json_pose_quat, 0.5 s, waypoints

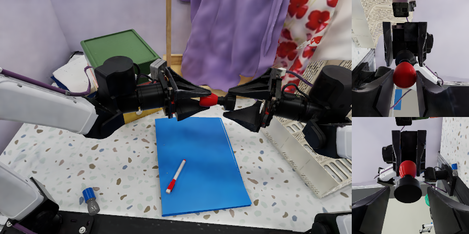R 238 -93 239, 30 95 -3, -10 -1 -100, 64. L 243 -33 239, 34 -94 -2, 10 1 100, 35. Camera -111 8 568, 66 4 -75, 8 -100 2
{"right": {"position": [0.238, -0.093, 0.239], "rotation": [0.691, -0.705, 0.141, -0.075], "gripper": 0.064}, "left": {"position": [0.243, -0.033, 0.239], "rotation": [0.694, 0.697, 0.156, 0.087], "gripper": 0.035}}

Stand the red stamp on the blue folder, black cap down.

{"right": {"position": [0.221, -0.128, 0.218], "rotation": [0.659, -0.734, 0.137, -0.091]}, "left": {"position": [0.242, -0.033, 0.236], "rotation": [0.690, 0.703, 0.150, 0.086], "gripper": 0.021}}
